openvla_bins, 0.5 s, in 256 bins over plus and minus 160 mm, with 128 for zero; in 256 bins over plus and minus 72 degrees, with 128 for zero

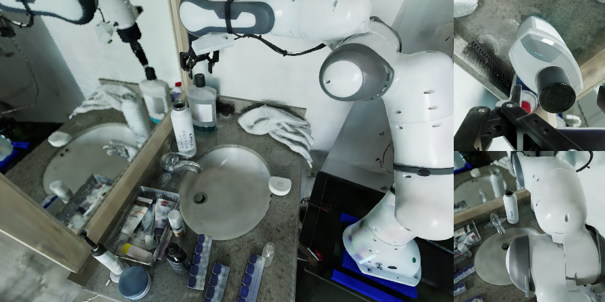R -100 -292 854, -7 59 81, -86 38 -34, 79. Camera 700, 0 -68 -73

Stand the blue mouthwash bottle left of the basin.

125 139 146 128 128 129 232
